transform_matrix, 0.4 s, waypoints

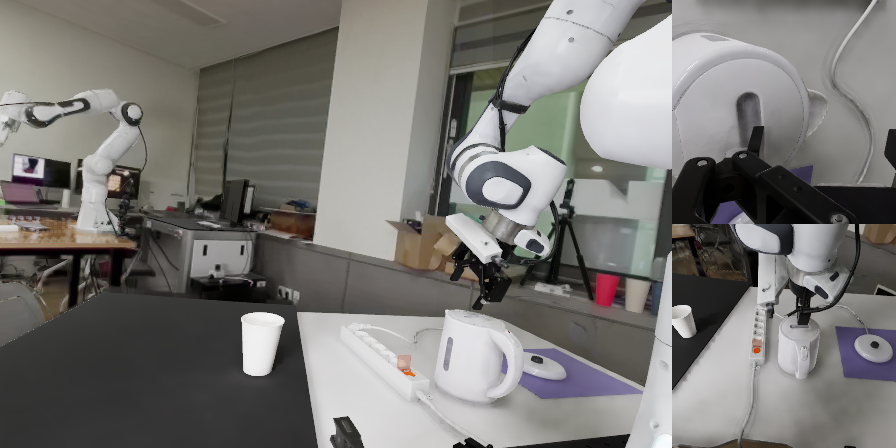R 523 -153 201, 46 5 -88, 88 9 47, 88. Camera -154 377 364, 96 -29 -5, -28 -95 12
matrix: -0.103 0.880 0.464 0.523 0.995 0.089 0.051 -0.153 0.003 0.467 -0.884 0.201; gripper: 0.088

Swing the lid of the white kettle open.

matrix: -0.182 0.868 0.463 0.527 0.983 0.159 0.089 -0.149 0.004 0.471 -0.882 0.184
